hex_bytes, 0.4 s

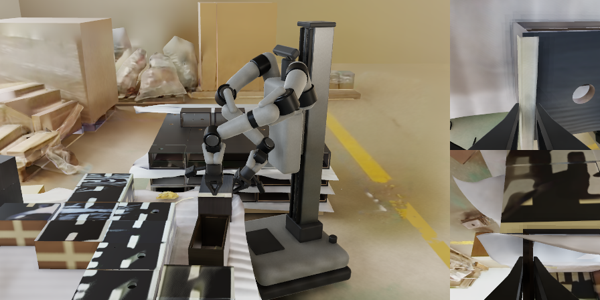R 34 812 1704, -60 80 3, -5 0 -100, 9. L -40 717 1496, 2 99 16, 4 -16 99, 15. Camera 851, 0 34 94, 100 0 0

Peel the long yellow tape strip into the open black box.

800800800800800800FFF7F47E57FA800800800E00
